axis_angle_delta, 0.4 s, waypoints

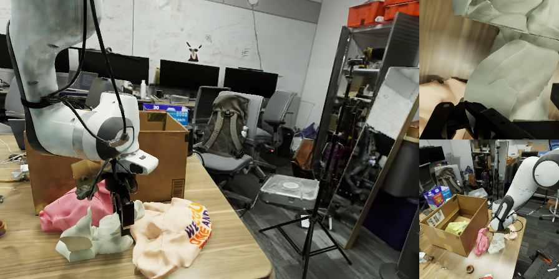R 518 8 55, 0 0 -100, 75 66 1, 77. Camera 15 -262 465, 95 11 -28, 14 -99 10

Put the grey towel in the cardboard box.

position: 0.0 0.0 2.3; rotation: -0.27 0.94 -0.19 0.2; gripper: 3.8
